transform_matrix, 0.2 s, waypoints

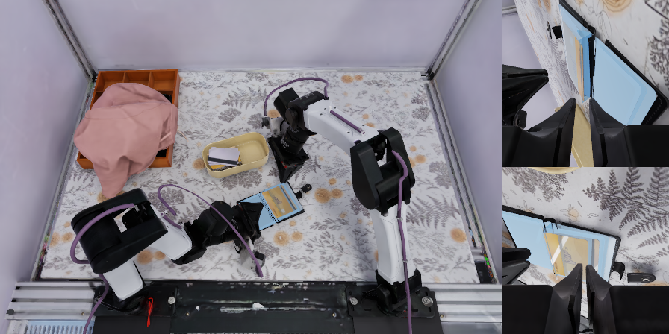R 318 -60 55, -12 33 -94, 42 -84 -35, 5. L 228 5 36, 38 -79 -48, -21 43 -88, 14. Camera -173 8 964, 50 2 -87, 1 -100 -2
right matrix: 0.900 0.418 -0.121 0.318 0.434 -0.839 0.328 -0.060 0.036 -0.347 -0.937 0.055; gripper: 0.005
left matrix: -0.902 -0.209 0.379 0.228 -0.433 0.432 -0.791 0.005 0.001 -0.878 -0.480 0.036; gripper: 0.014

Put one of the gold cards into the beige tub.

right matrix: 0.897 0.408 -0.170 0.310 0.442 -0.848 0.294 -0.062 -0.024 -0.339 -0.941 0.022
left matrix: -0.895 -0.226 0.386 0.232 -0.447 0.432 -0.783 -0.002 0.010 -0.873 -0.487 0.027
